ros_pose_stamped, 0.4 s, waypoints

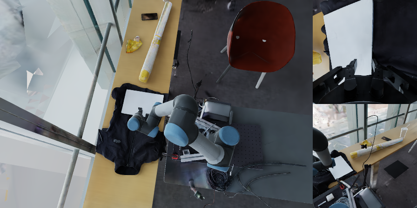R 569 -121 43, 0 -50 -87, -1 87 -50, 40. Camera 379 297 1513, 6 -33 -94, -99 -17 0
pose: {position: {x: 0.5694, y: -0.1213, z: 0.0428}, orientation: {x: 0.003, y: -0.966, z: 0.258, w: 0.001}}
gripper: {position: 0.0400}

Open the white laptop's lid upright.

pose: {position: {x: 0.5698, y: -0.1244, z: 0.0621}, orientation: {x: -0.002, y: -0.956, z: 0.293, w: 0.003}}
gripper: {position: 0.0401}
